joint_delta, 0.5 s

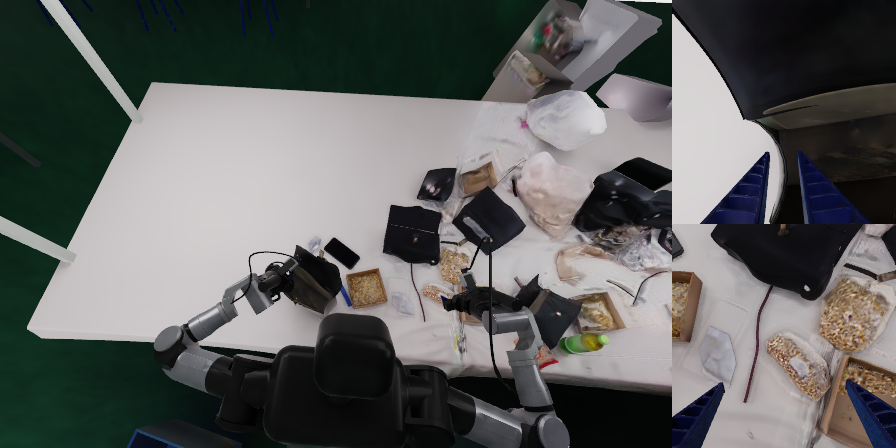R joints 22 -73 -31 -119 -85 63 -102, 346 -416 218, 54 22 -82, 39 -92 1, 103. L joints -19 67 -27 -127 42 60 77, 398 216 132, 54 -25 -81, -63 -75 -19, 27. Camera 18 12 1338, 46 2 -89, 7 -100 1

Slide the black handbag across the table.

L491482489521491496508498
